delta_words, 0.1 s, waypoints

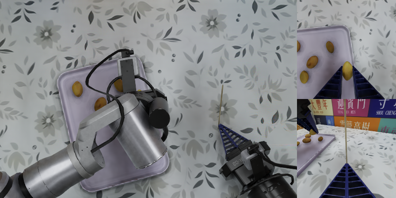R 170 1095 221, -52 19 84, 85 0 53, 2. L -18 1069 287, 2 87 49, 99 -10 14, 22. Camera 1151, 0 97 26, 100 0 0

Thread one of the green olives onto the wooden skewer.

R right 0 tipaway 0 close 2 L right 19 up 37 away 8 tipaway 10 cw 7 tipright 6 close 6
